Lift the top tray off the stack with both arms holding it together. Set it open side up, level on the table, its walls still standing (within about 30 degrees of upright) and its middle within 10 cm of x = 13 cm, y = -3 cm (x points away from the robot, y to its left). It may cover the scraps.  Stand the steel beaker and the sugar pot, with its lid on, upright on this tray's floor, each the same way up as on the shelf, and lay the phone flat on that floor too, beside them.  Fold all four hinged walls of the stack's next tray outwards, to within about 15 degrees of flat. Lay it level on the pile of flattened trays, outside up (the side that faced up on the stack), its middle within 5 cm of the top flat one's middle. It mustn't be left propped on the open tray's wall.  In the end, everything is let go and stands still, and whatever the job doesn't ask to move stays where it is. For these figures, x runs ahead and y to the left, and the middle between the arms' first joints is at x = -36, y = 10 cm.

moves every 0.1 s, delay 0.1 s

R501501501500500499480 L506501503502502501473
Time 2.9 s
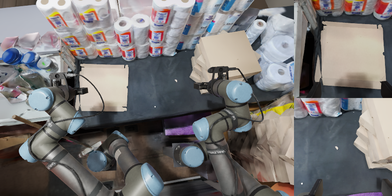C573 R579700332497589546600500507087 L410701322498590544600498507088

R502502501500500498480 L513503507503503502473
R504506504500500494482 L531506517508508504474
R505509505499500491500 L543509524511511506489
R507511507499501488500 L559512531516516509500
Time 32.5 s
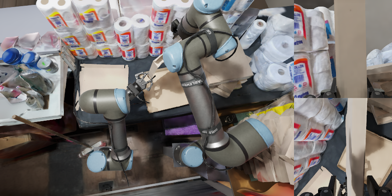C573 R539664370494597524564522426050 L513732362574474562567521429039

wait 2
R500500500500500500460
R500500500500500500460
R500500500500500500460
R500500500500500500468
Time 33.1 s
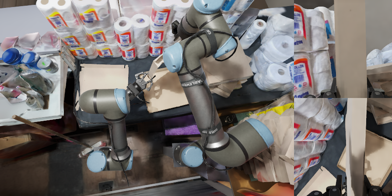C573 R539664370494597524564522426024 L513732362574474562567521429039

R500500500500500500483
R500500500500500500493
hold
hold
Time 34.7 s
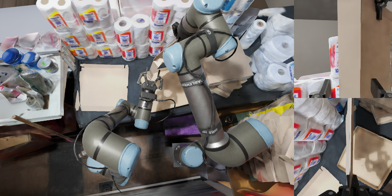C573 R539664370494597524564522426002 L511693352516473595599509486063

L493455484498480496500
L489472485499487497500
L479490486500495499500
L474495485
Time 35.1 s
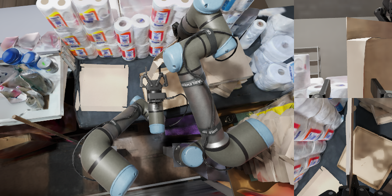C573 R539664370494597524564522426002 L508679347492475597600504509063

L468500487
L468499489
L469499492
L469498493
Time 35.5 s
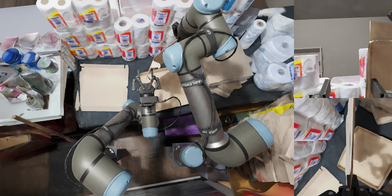C573 R539664370494597524564522426003 L497678342491475596599504510063

L472501486
L475503477
L476509462498498498500
L475512455497496496500
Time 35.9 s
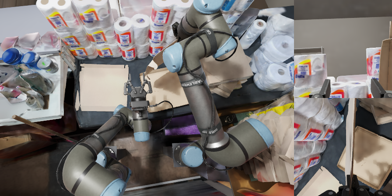C573 R539664370494597524564522426003 L487679336491475596599504510063

R497505497500499502498 L459514475490489489500
R494510494501498505498 L445513501486484484500
R486524486501495513498 L434511521482479480500
R480534479502493519498 L435511524482479480500
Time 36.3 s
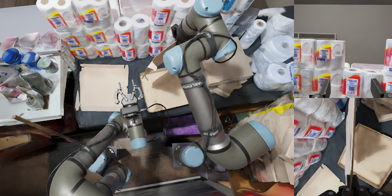C573 R537667369490596524564525428003 L472685330474491596596492525063

R472548470502490526498 L436509526482479479500
R467554465503489529498 L438508526483479480500
R462558468504487529498 L438508526483479480500
R458558473505486527498 L435509527482479479500
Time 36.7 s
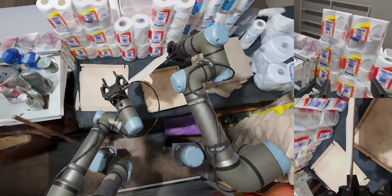C573 R527684358457587524561547436003 L449689339451522584582478553063

R451558485507485521498 L431510528481477478500
R447557492509485516498 L430510529480477477500
R442556500511484512498 L430511530480476477500
R440557502512484510498 L429511530480476477500
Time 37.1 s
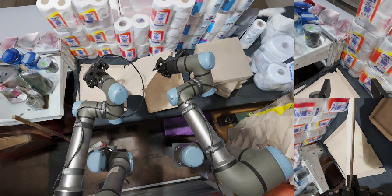C573 R509705353432570520556568453003 L424693350441556559556475579063

R439556504512484510498 L429512530479476477500
R439556504512484510498 L429511530479476477500
R441556504512484510498 L430512529480477478500
R441556503512485510498 L430512528482478480500
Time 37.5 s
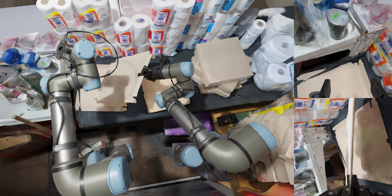C573 R487726354420558515554581476003 L398698360450583523522487597063

R446553503510488509498 L428515523487485486500
R451550503508490508498 L425517518493491492500
R460542503505494507498 L424520513497497497500
R465538503503496506498 L424519512
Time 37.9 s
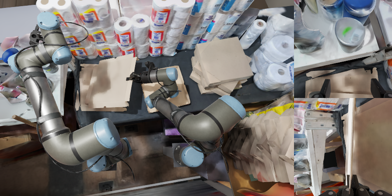C573 R468744355412547509546588494003 L371703368462593502504500600063

R470534503501499506498 L442515509
R471534503500499506498 L458510506
R475531502500500505498 L481504503
R477528502500500504498 L491501501
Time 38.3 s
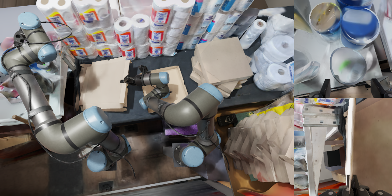C573 R457757356409540508539592496003 L351709371463593501503501600063

R483519501500500503498
R488513502
R495506501
R498503500
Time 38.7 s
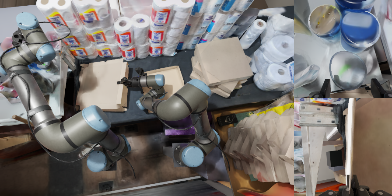C573 R451764356407537508536593496003 L350709371463593501503501600063

hold
hold
R500505500500500499540 L500500500500500500525
R501509500500500497540 L500500500500500500525
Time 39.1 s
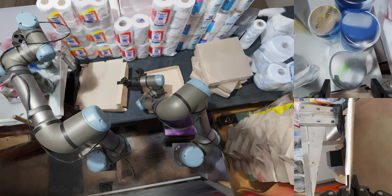C573 R451764356407536508536593496003 L350709371463593501503500600063

R503520499500500492540 L499504501501495500524
R505528499499500488540 L499508501501490499512
R505532499499500486530 L498516502500483498500
R505533500499500486518 L498522502499479497500
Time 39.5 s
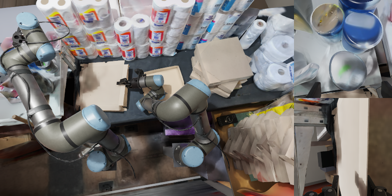C573 R452772356412546508546589496048 L350710371463593499495499600088

R505533499499500486506 L496522501499484498500
R506533499499500485500 L496519500500491499500
R507527499499500488500 L494518499
R507522499499500490500 L493521498
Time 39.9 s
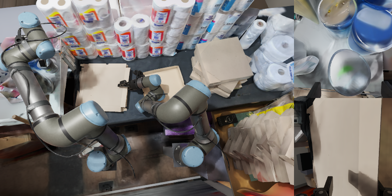C573 R454784356422562507562579494060 L349716372466594493478499597088

R513512499499500495500 L493523498
R518506498 L493523498
R525499498 L493524498
R526498498 L492524498
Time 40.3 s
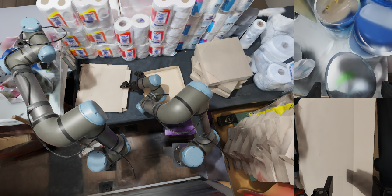C573 R459789355426567506567574494060 L346723371466594493477499597088

R525490498 L494520498
R521483498 L496515499
R503474500 L499509499
R487471502500500499500 L499506499
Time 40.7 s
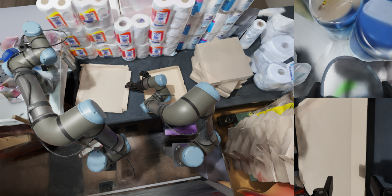C573 R467785355426567506567574494060 L344729371466594493477499597088

R458480505500501498500 L500504499
R440491506500502497500 L500503499
R425502508500503497500 L500503500
R424505508499503496500 L500503500
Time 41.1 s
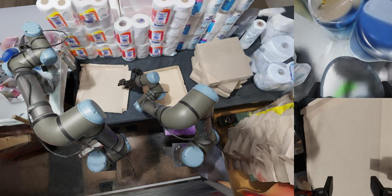C573 R452779356428569508568572493060 L344729371466594493477499597088

R422506508499503496500 L500503500
R423506508499503496500
R435510507500502497500
R447515506500502498500
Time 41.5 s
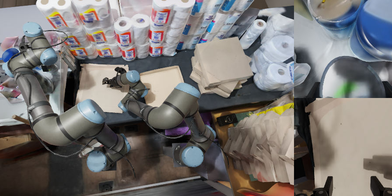C573 R424781359432572510572569489060 L344730371466594492477500597088

R471521503
R486524501
R499520500
R499516500
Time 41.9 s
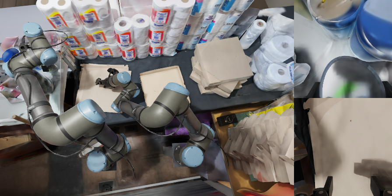C573 R414788360433573511572568489060 L344730371466594492477500597088

R499509500
R500507500
R500503500
R500502500
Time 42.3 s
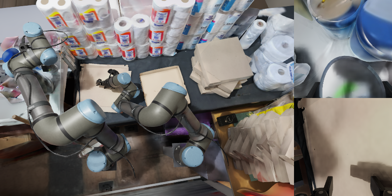C573 R414791360433573511572568489060 L344730371466594492477500597088

R500502500
R500502500
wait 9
R502496499 L500500500500500500460
R504490499 L500500500500500500460
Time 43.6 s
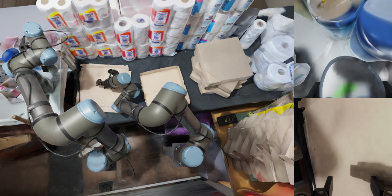C573 R413791360433573511572568489060 L344730371466594492477500597087

R511473497 L500500500500500500460
R515459498 L500500500500500500460
R530451494500501497500 L501496500500500500460
R541453491500502495500 L501493500500500500460
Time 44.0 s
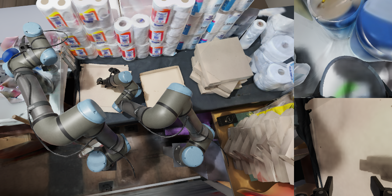C573 R418782359433574510573568488060 L344730371466594492477500597077

R560460485500504490500 L509485500
R570468483500505488500 L516479501
R579474480499505485500 L534478502
R581477480499505485500 L545481502
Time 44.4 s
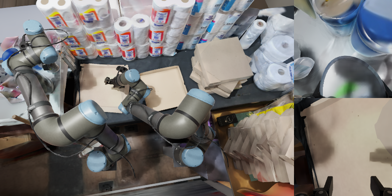C573 R440768354444582513580557484060 L348726371467594492477501597077

R582477479499505485500 L557487502
R583478479500506485500 L561491500500501500490
R582477479500506485500 L566498496500504500490
R583478478499506485500 L568502491500506500490
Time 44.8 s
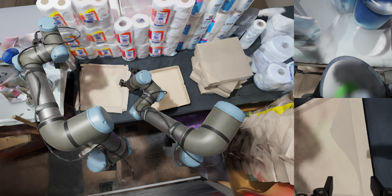C573 R470761346462591515589540478060 L369722372467594492478500598077

R582477479499506485500 L570510484501508500490
R583478479499506485500 L571514481501510500490
R582478479500505485500 L572517478501511500490
R583478478499506485500 L573518478500512500490
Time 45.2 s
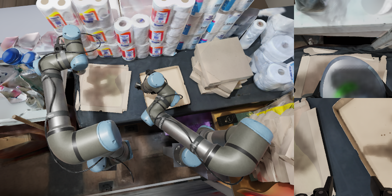C573 R500753339482597516593522471060 L394727366467594496489500599077

R583480478499506485500 L573518477500511501490
R583482478499508486500 L573518478501512501490
R582492478500510489500 L572518478501511500490
R581500478501513492500 L573518478501511500490
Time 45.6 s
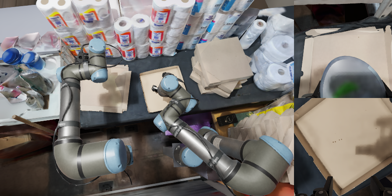C573 R530746331502599516593504463060 L421734358466594501503501600077

R581513478501517495500 L573519480500511500490
R581519479501520497500 L574519483501511500490
R581524479501522498500 L573521487500511500490
R581524478502521498500 L575523489500510500490
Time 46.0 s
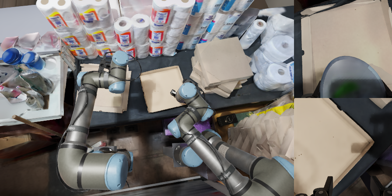C573 R560751323512598515582499443060 L448742352466594506517500598077

R580524478502521498500 L574525491500510500490
R580524478502521498500 L574524492501510500490
R580524478502521498500 L574524492500510500490
R580525478502521498500 L575524492500510500490
